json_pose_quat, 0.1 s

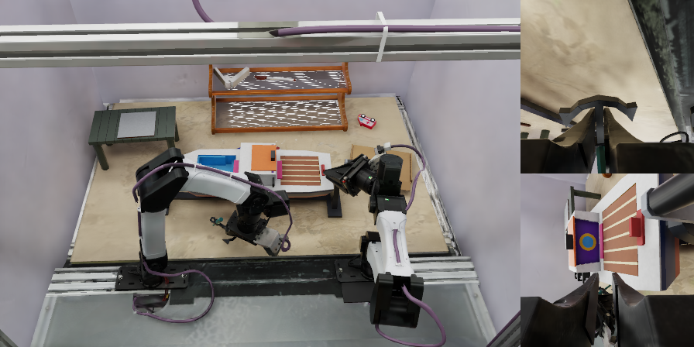R 213 -199 192, 80 55 -25, -2 -40 -92, 16. L 119 85 50, 16 16 -97, -88 47 -6, 8. Camera -638 29 1172, 66 -2 -75, -4 -100 0
{"right": {"position": [0.213, -0.199, 0.192], "rotation": [0.488, -0.751, 0.251, -0.366], "gripper": 0.016}, "left": {"position": [0.119, 0.085, 0.050], "rotation": [0.110, -0.513, 0.851, 0.028], "gripper": 0.008}}

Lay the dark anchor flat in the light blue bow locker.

{"right": {"position": [0.212, -0.199, 0.192]}, "left": {"position": [0.118, 0.078, 0.106], "rotation": [0.119, -0.464, 0.874, -0.079], "gripper": 0.000}}
